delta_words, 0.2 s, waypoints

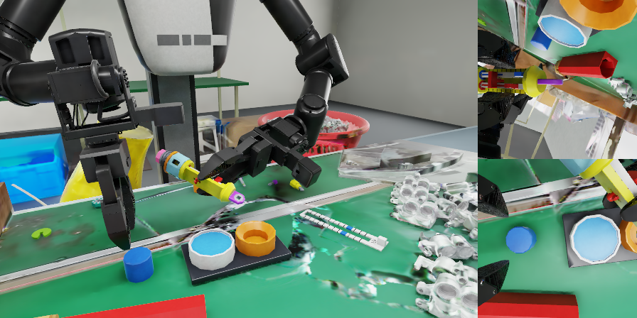R -192 290 420, 10 99 -3, 24 -6 -97, 61. L -70 225 486, -70 16 -70, 16 -91 -37, 33. Camera 366, -1 34 94, 100 2 0

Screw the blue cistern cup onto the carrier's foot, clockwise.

R right 3 down 3 near 2 tipleft 1 open 1 L right 0 close 16
